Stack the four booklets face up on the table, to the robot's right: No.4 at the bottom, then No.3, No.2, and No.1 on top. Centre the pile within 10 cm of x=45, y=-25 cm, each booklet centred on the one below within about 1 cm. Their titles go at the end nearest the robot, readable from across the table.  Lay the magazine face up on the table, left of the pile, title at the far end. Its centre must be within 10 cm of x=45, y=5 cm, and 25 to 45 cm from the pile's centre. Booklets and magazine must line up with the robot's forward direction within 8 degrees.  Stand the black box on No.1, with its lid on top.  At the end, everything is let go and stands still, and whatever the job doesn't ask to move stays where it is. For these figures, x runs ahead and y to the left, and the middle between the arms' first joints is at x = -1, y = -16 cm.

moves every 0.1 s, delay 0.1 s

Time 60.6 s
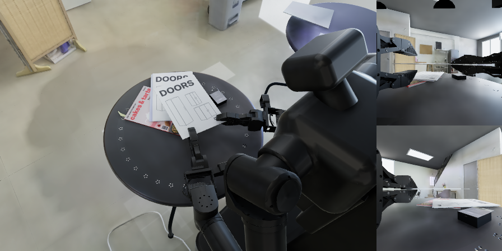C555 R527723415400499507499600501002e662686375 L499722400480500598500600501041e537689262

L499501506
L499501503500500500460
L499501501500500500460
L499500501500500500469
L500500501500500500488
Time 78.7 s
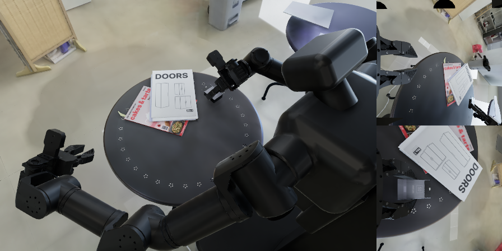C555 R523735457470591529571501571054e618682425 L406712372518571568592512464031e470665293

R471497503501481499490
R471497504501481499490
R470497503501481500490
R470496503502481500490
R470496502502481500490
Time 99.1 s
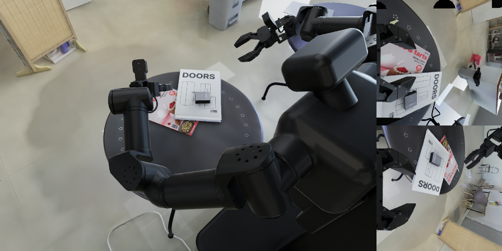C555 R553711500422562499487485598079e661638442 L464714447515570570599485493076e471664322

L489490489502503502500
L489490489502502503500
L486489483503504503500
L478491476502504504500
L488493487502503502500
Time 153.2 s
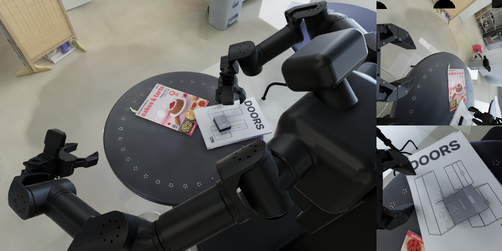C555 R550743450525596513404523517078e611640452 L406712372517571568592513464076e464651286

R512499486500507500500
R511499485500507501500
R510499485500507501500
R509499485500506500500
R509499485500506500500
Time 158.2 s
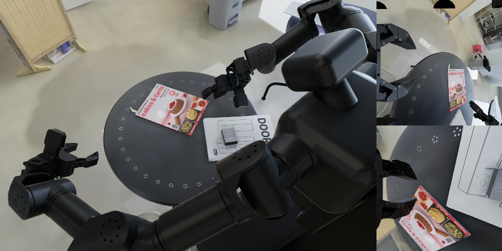C555 R518735455456585528414469460051e620634454 L406712372517571568592513464076e464651286

R475502514506485508493
R475502513506485508494
R474501513505485509492
R475502514505485509494
R477503513505486508493
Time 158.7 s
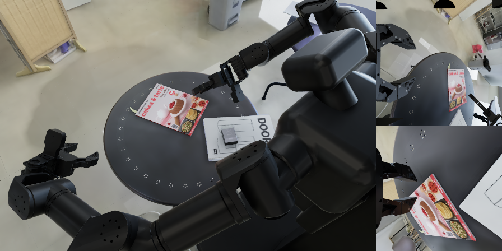C555 R503734462434573520436460434041e616635454 L406712372517571568592513464076e464651286

R482505511504488506495
R486505508503491504500
R489506506503493503500
R491506503503493503500
R494507503502495502500
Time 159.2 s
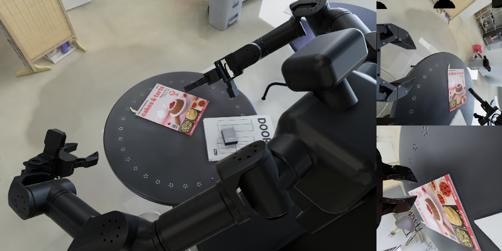C555 R495734467425565513452460422037e611636453 L406712372517571568592513464076e464651286

R495507502501496502500
R496506500501497501500
R500508500
R501509499
R501511498
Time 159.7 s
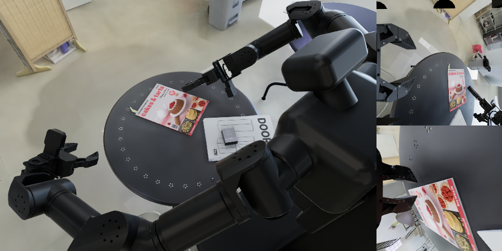C555 R493736468423563511455460420037e608638452 L406712372517571568592513464076e464651286

R501508497
R501505498
R501503499
R501503498
R501502498
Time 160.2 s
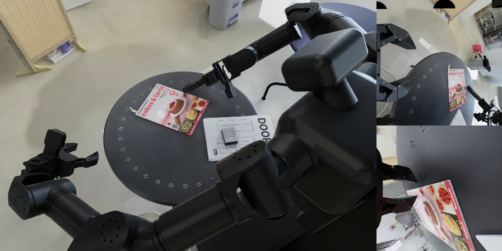C555 R493738468423563511455460420037e607639452 L406712372517571568592513464076e464651286

R501502498
R501502498
R501502498
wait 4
R498500495
R496500491
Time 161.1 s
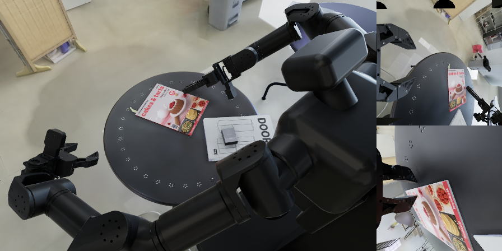C555 R493739467424563511455460420037e607640452 L406712372517571568592513464076e464651286

R494500485
R494499482
R493499478
R493499476
R492499475
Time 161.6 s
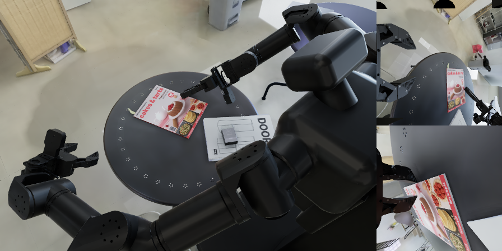C555 R491739459424564511455461420037e606640451 L406712372517571568592513464076e464651286

R492499476
R492499476
R492499476
R492500477
R493499481
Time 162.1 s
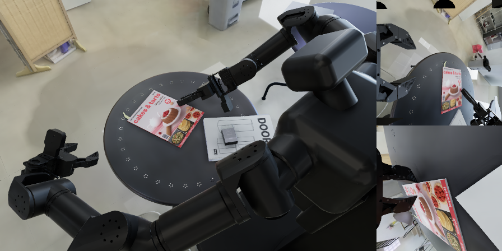C555 R487739447424564511455460420037e603642450 L406712372517571568592513464076e464651286

R494499485
R496499492
R497499493
R497499493
R496499491
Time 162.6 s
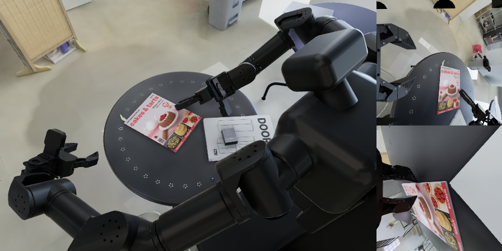C555 R485739443424564511455460420037e601643450 L406712372517571568592513464076e464651286

R496499492
R496499493
R496499492
R497499494
R499499497
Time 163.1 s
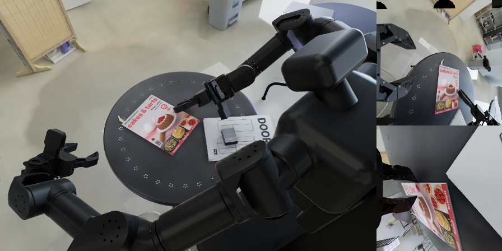C555 R484739440424564511455460420037e600643449 L406712372517571568592513464076e464651286

R499499500
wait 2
R498500491
R496500481
R495500472
R495500472
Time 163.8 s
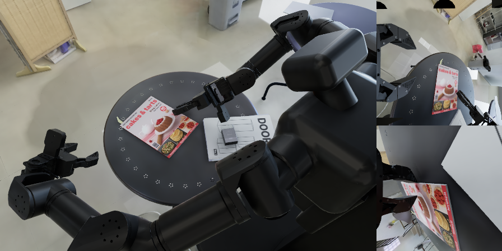C555 R482739435424564512455461420037e599644448 L406712372517571568592513464076e464651286

R494500473
R493500473
R493499475499504500500
R494499480499507500500
R495500481499506501500
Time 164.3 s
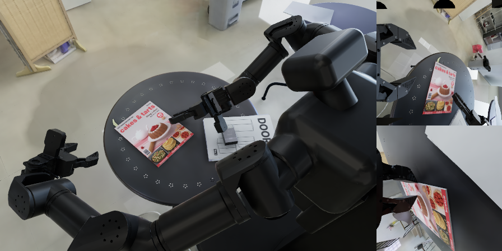C555 R479738423424564516451460422037e594648445 L406712372517571568592513464076e464651286

R497501489499503500500
R498501491499502500500
R498501493500504500500
R497501491500504500500
R497501489500503500500
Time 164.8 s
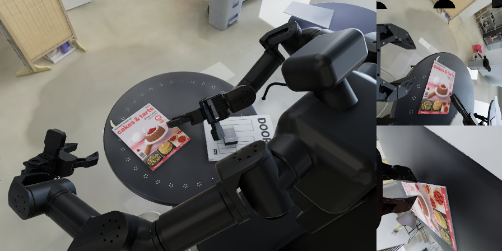C555 R477738419425563521446460426037e591651442 L406712372517571568592513464076e464651286

R498501491500503500500
R498501491499503499500
R499501493
R499501496
hold
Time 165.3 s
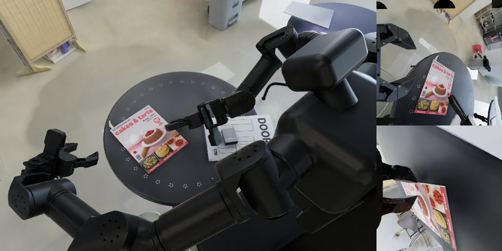C555 R476738415426563523443460428037e589653440 L406712372517571568592513464076e464651286

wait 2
R502497501
R503492502
R515481506498503497500
R526473510496506494500
R531475508494507492500
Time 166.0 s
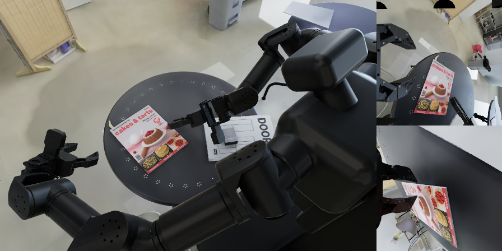C555 R482733417431568524437461433037e592650443 L406712372517571568592513464076e464651286

R533483504493508490500
R525489502494506492500
R524489502494506493500
R531489504493508491500
R525490503494507493500
